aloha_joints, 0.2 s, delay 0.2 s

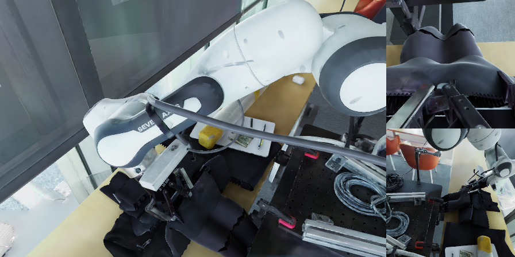R joints 19 63 7 -65 5 88 21, 502 276 116, -66 -6 -75, -4 100 -5, 54. Camera 298 551 747, 40 -60 -69, -83 -55 0
[0.325, 1.099, 0.129, -1.129, 0.094, 1.537, 0.374, 0.61]

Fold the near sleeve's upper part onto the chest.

[0.321, 1.182, 0.126, -1.010, 0.090, 1.580, 0.337, 0.17]
